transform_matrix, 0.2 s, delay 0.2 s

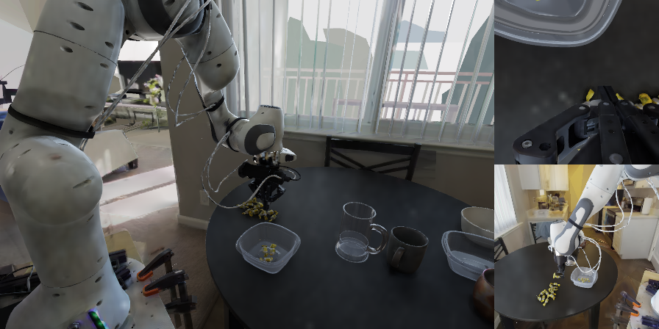R 547 116 82, -1 0 -100, -50 87 1, 2. Camera 46 -496 584, 52 76 -40, 82 -57 0
matrix: -0.866 -0.500 -0.012 0.547 -0.500 0.866 0.000 0.116 0.010 0.006 -1.000 0.082; gripper: 0.002

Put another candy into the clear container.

matrix: -0.867 -0.499 -0.011 0.548 -0.499 0.867 -0.002 0.113 0.011 0.004 -1.000 0.087; gripper: 0.000
